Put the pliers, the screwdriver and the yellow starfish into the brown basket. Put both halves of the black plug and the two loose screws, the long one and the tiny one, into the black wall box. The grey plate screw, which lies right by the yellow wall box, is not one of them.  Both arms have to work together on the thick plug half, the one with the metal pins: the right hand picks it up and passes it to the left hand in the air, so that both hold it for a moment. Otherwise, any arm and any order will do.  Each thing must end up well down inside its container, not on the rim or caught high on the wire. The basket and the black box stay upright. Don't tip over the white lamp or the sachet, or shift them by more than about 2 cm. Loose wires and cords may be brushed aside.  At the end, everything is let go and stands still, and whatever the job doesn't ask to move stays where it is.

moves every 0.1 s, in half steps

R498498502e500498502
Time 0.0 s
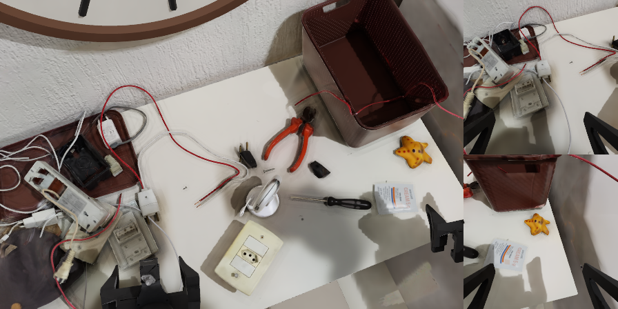C567 R599680305493554584597485518099e627656191 L466682279477555580597516517099e481656162

R491498504500502502500e499498508
R477498506497506504500e495498517
R457494511497506508500e489496528
R438490515498506512500e483496538
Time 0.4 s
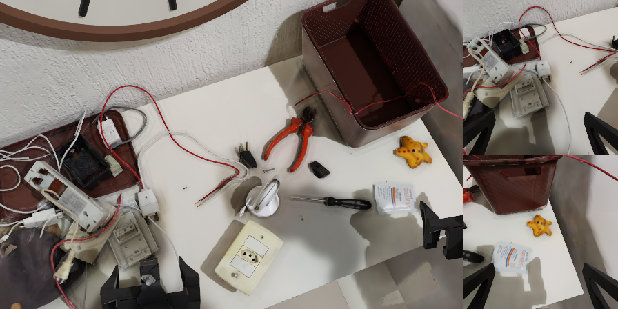C567 R595679306496555584598488513099e626656195 L466682279477555580597516517099e481656162

R431494512494510513500e478494545
R418502505490510512500e473492548
R408502502488508512500e468492551
R407504495486510512500e466488555
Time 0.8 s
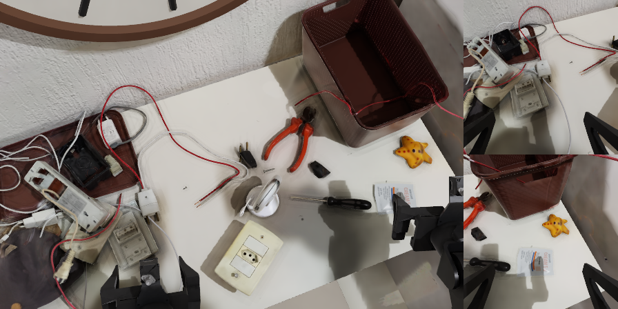C567 R582679307500561579600497503099e622654204 L466682279477555580597516517099e481656162

R410506490486512512500e466486555
R410508482484510509500e466484555
R415510474482510507500e466482555
R420510469483510505500e464480554
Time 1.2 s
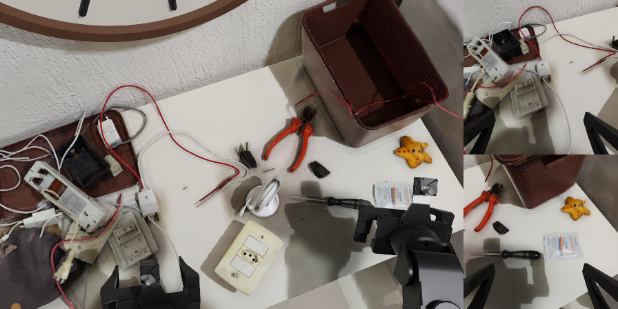C567 R568681302504570571599504491099e616651214 L466682279477555580597516517099e481656162

R429510465483510503500e464478552
R438510462484512501500e465476548
R448508462484512499500e465476545
R454508463486510499500e466476541
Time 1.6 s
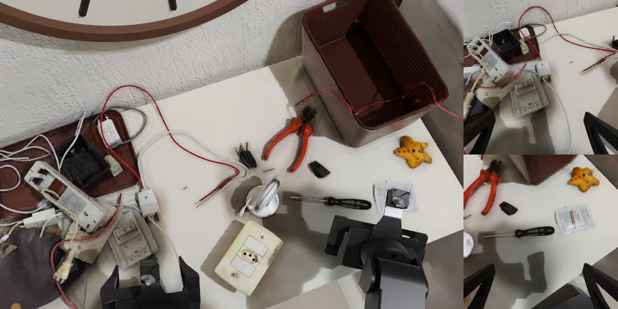C567 R558683294510579561598504479099e610647223 L466682279477555580597516517099e481656162

R463506467488508498500e471478535
R473506471491508496500e474480530
R478504476492508497500e477482524
R481502482494504497500e481486517
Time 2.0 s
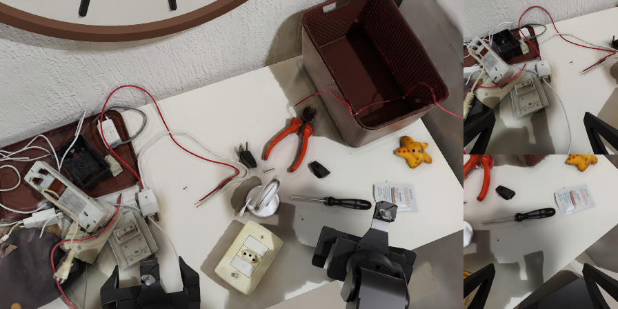C567 R554684288515582555596501472099e606644229 L466682279477555580597516517099e481656162

R485500491e488492512
R492500497e493494507
R496498499
hold
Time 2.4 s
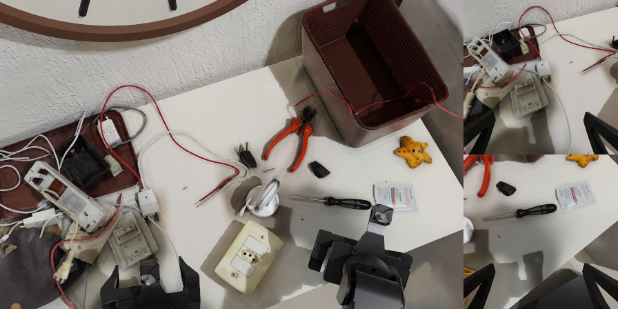C567 R553684287515583554596501472099e605643230 L466682279477555580597516517099e481656162

R498498502
R498498502
R496498501
R498498502
hold
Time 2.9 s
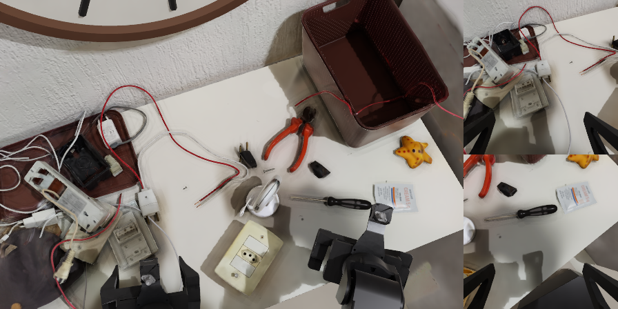C567 R553684287515583554596501472099e605643230 L466682279477555580597516517099e481656163

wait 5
B505500499
B510501499
B515501500
B519502501
B520502501
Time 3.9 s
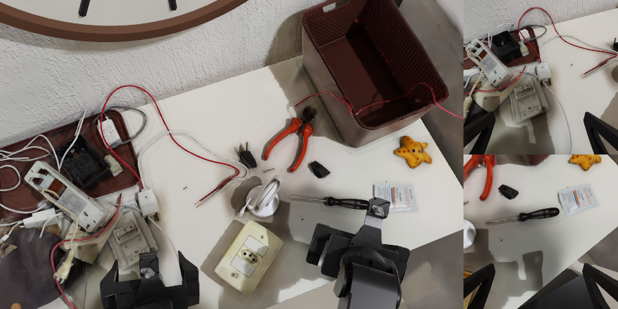C567 R552684290515583554596501472099e604643233 L466682281477555580597516517099e480656165

B520502500
B520503500
B520503501
B520503501
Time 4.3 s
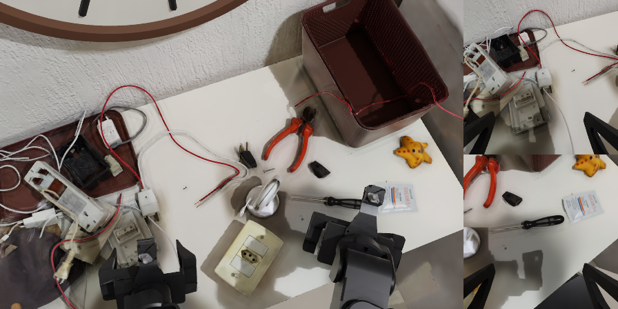C567 R551684294515583554596501472099e603643238 L465682286477555580597516517099e479656170

B520503500
B520503500
B520503501
B520503501
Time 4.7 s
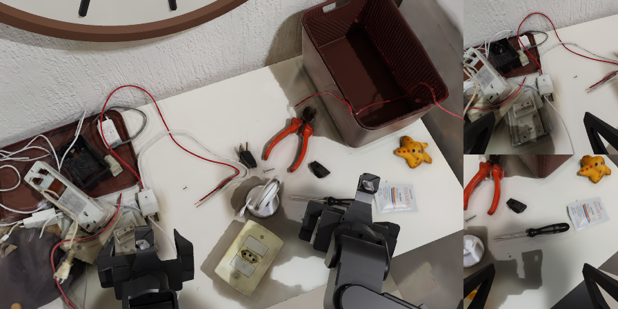C567 R550684299515583554596501472099e602643242 L463682291477555580597516517099e478656174

B520503501
B520503501
B520503501
B520503500
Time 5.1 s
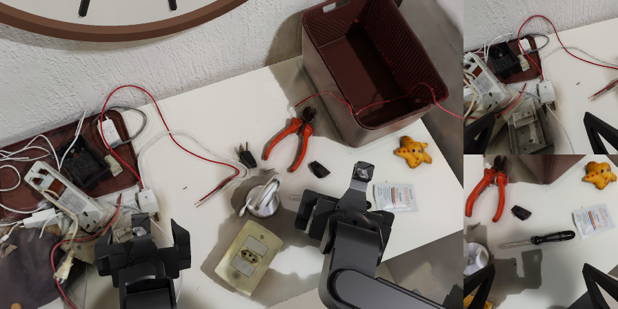C567 R548684304515583554596501472099e600643247 L462682295477555580597516517099e477656179

B520503500
B520503501
B520503501
B520503501
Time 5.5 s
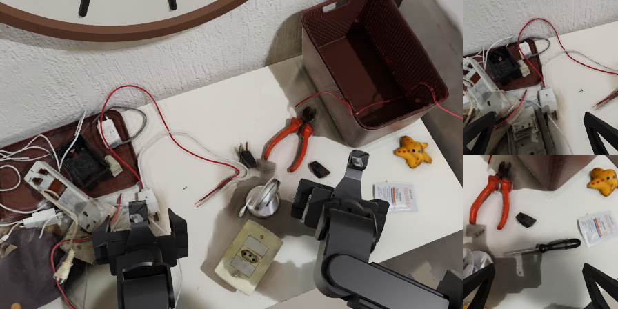C567 R547684308515583554596501472099e599643252 L460682300477555580597516517099e475656184

B520503501
B520503500
B520503500
B520503501
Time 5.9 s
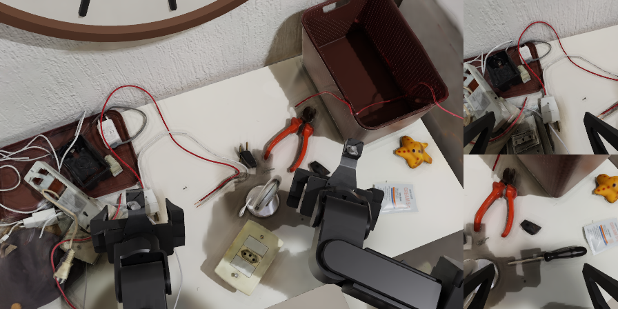C567 R545684313515583554596501472099e598643256 L459682304477555580597516517099e474656188

B520503501
B520503501
B520503501
B521503501
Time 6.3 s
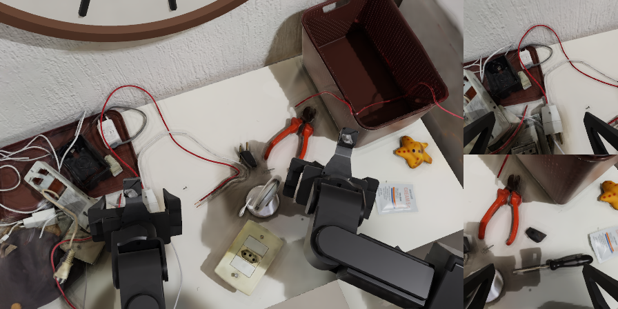C567 R544684318515583554596501472099e596643261 L457682309477555580597516517099e473656193

B521503501
B521503500
B520503500
B520503501
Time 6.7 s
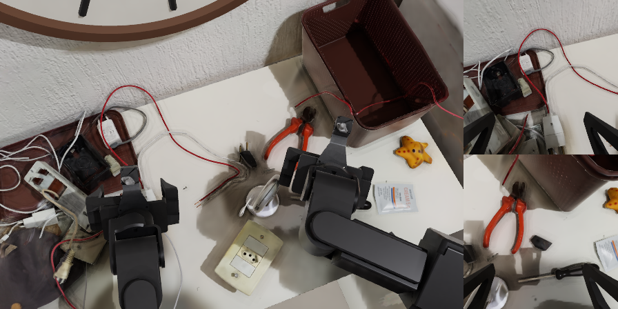C567 R543684322515583554596501473099e595643265 L456682313477555580597516517099e472656197

B520503501
B520503501
B520503501
B520503500
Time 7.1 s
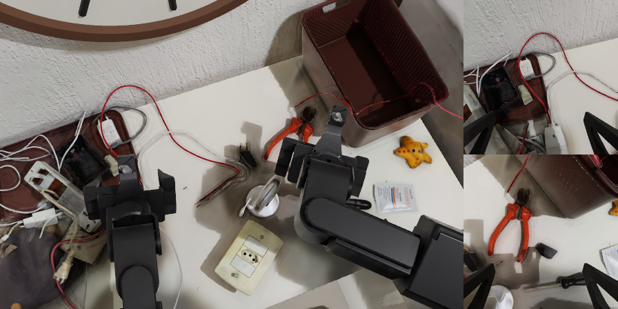C567 R541684327515583554596501473099e593643271 L455682318477555580597516517099e470656202

B520503501
B520504501
B520504501
B520503501
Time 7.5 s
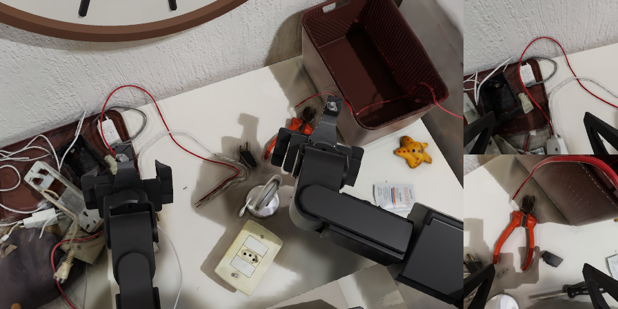C567 R539684332515583554596501473099e592643275 L453682323477555580597516518099e469656206

B520503500
B520503500
B520503501
B520503501
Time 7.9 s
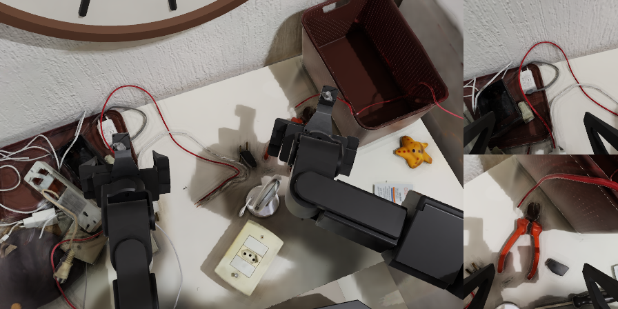C567 R538684336515583554596501473099e591643279 L452682327477555580597516518099e467656210

B520503501
B520503501
B520503501
B520503501
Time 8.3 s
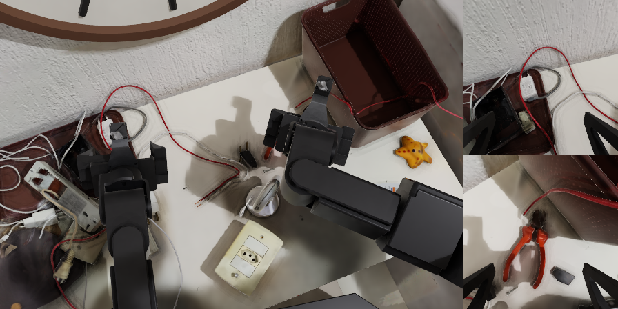C567 R536684341515583554596501473099e589643285 L450682332476555580597516518099e466656215

B520503500
B520503500
B516503501
B511502501
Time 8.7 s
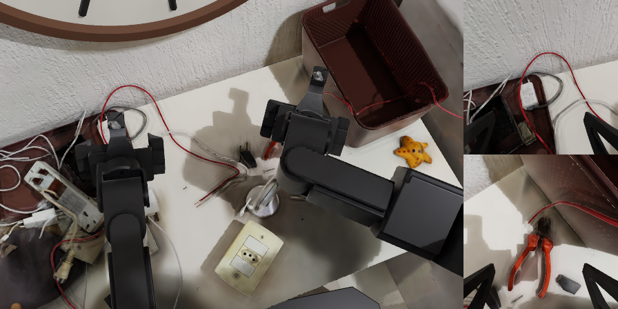C567 R535684345515583554596501473099e588643289 L449682336476555580597516518099e465656220

B506502500
hold
hold
hold
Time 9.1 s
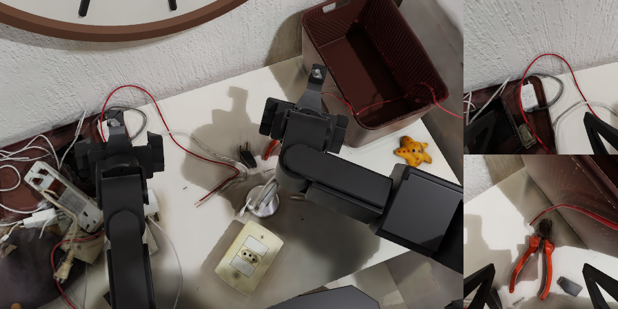C567 R535684346514583554596501473099e587643289 L448682337476555580597516518099e464656220

R500526502500506500479
R499552504500512500479
R501574494494516501490
R506580491492512498500
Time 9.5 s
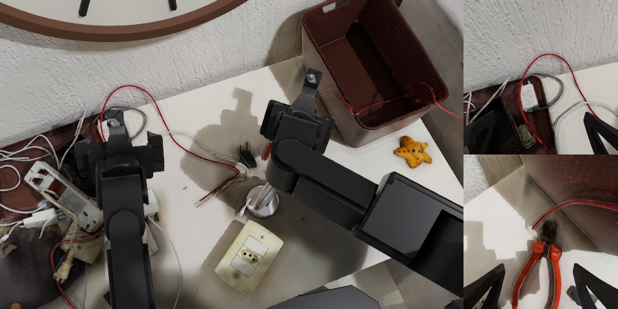C567 R533692349517581556595502467077e581646284 L448682337476555580597516518099e464656220

R516566503492508498500
R519558508494504499500
R517548505
R513546496494504499500
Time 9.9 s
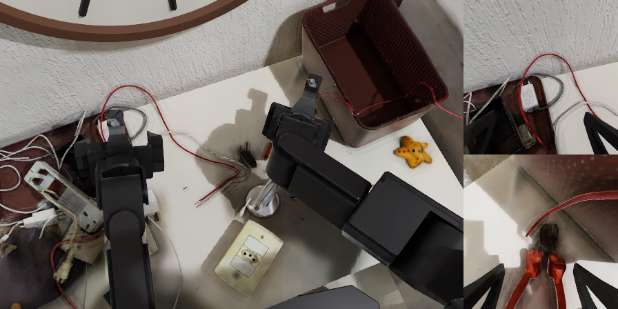C567 R536701352519582555594502465077e578647281 L448682337476555580597516518099e464656220

R505540493
R505532495
R505522495
R505514495
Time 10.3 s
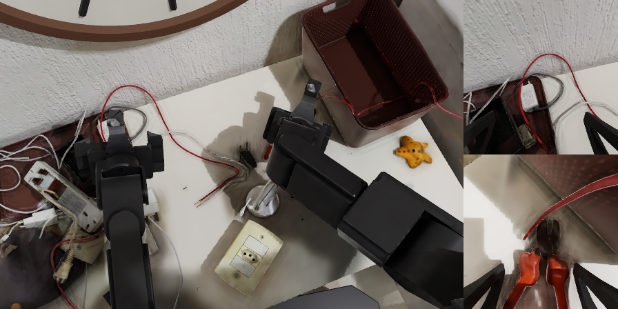C567 R537705352520582553593501464077e576648281 L448682337476555580597516518099e464656220

R501508494498500500460
R499508494498500500460
R497508495500500500460
R499506496500500502460e505496507
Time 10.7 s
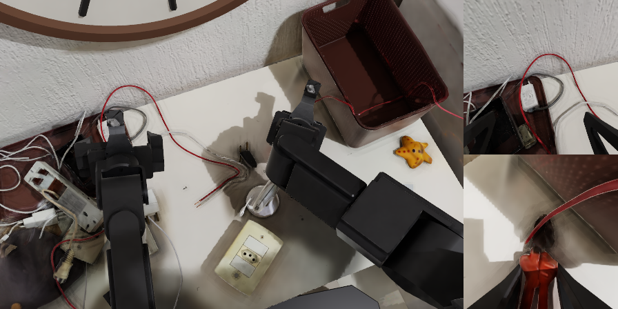C567 R536706353520582553593501464037e576647281 L448682337476555580597516518099e464656220

R499506494498500502464e507496507
R505506497498496498464
R512496490500498498464
R515486485
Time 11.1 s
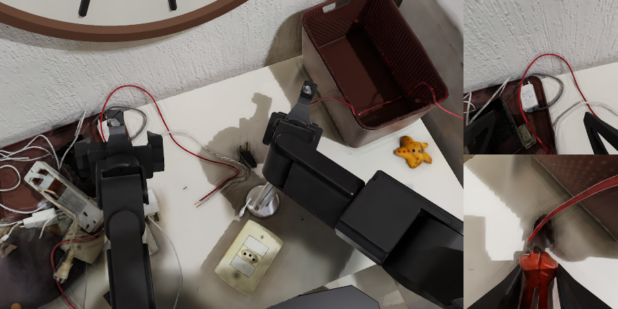C567 R534706350518584552594501465037e576647281 L448682337476555580597516518099e464656221

R516474479500496498490
R520460483504494499490
R519444485508492500490
R516438479506492499490
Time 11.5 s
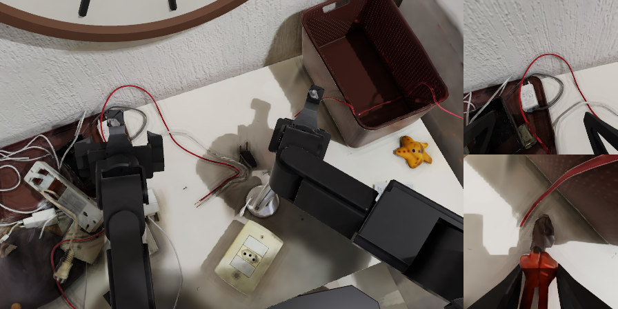C567 R537700344518585550594500467037e582648281 L448682337476555580597516518099e464656221

R510458490506492499490
R505478505508494502490
R507490505
R509492504
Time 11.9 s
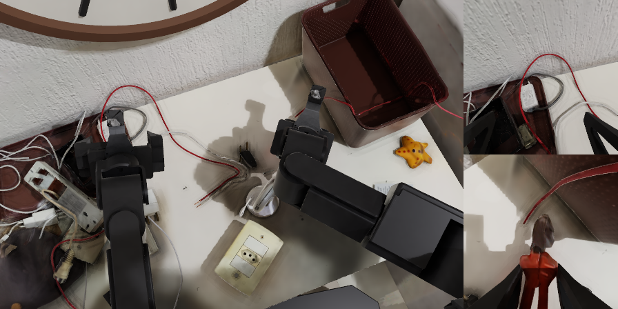C567 R536696343516584552595501470037e585648282 L448682337476555580597516518099e464656221

R511494504
R511496504
R510498502
R508498502
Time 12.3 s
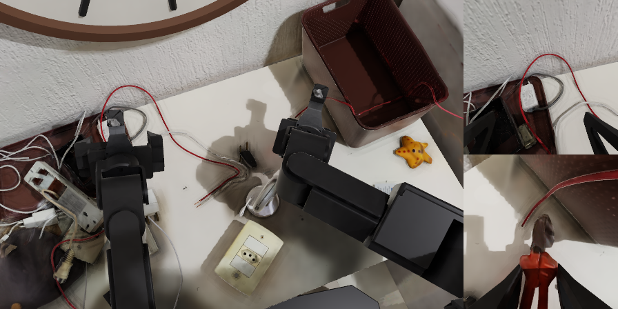C567 R537696343516583553595501470037e586648282 L448682337476555580597516518099e464656221

hold
hold
hold
hold
R497470506500486500490 L512500490490512500460
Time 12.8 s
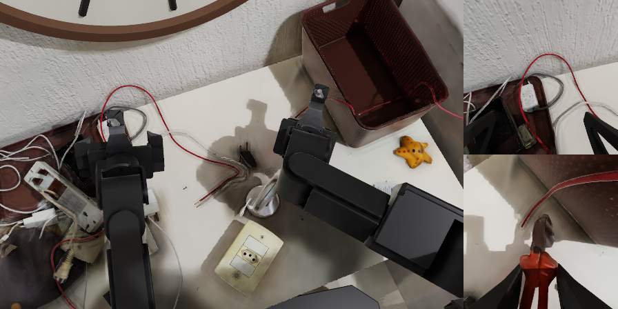C567 R537696342515584551596501471037e588647283 L449683336478557579597516516092e464655220

R496440511498470502490 L526500483480524498460
R498412530506462501490 L520490481482528500460
R496398542510464502490 L516488483481528504460
R487430524507478503490e527476528 L510492490489516504476
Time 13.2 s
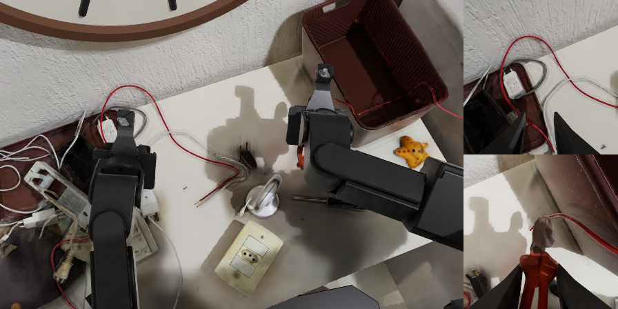C567 R538683346503584554600500493037e600640293 L454684332491569572599516497027e458653219

R488440520506478503490e523482517 L513492494491516502493
R495444513497476504490 L522496490485522501500
R504440521504480503490 L511492496489518504500
R518432546510488502490 L507486503491516504500
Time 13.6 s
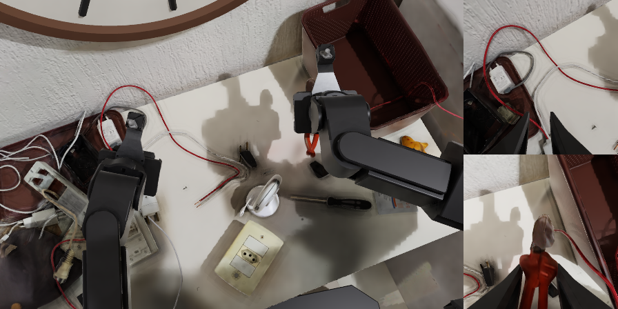C567 R538675348495584553600501507037e605636296 L457686329499575566598515485023e454652219

R519438547509490504490 L514490501487520504500
R523438549509492504490 L514492501487520504500
R538446556506492501490 L508496500487520504500
R543452561504490499490 L511498498487520504500
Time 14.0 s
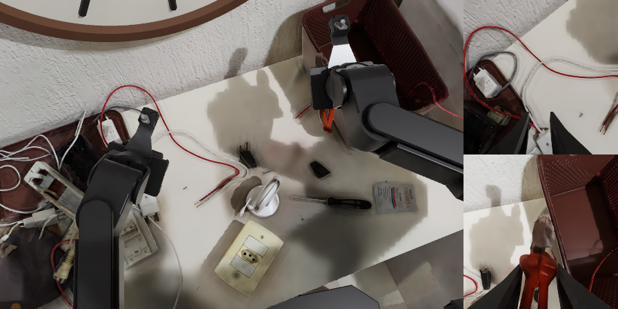C567 R543665357489583555598502517037e614630300 L462685328508582557594513468023e450650223

R549456563504492499490 L509502498487518506500
R553468561501490496490 L509506498485518505500
R557480562499488494490 L511508498485520505500
R563486565497492493490 L506506499487518506500
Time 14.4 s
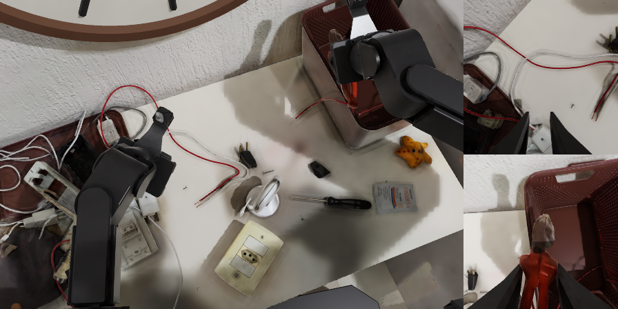C567 R551660366483583553595500530037e622623302 L466687327513588546588512454023e447648228

R563514561496496491490 L507508495484518507500
R554534557496496491490 L509512496482518507500
R548550544492498490490 L508510500484518507500
R541556539494502491490 L507512497484518507500
